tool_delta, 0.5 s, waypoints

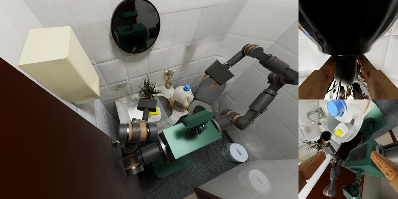R 395 596 487, -53 82 -21, 77 36 -53, 72. L 0 770 503, 12 18 98, -99 0 12, 29. Camera 1071, 0 86 51, 100 0 0

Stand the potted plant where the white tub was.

R500500500500500500500 L507418580514499503494
